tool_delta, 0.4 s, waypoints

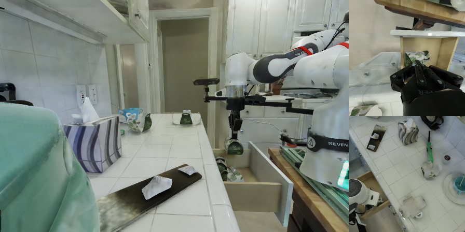R 255 248 700, -1 99 -11, -8 -11 -99, 2. Camera 450, -1 21 98, 100 2 0

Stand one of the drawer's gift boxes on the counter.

R419565386495494534498
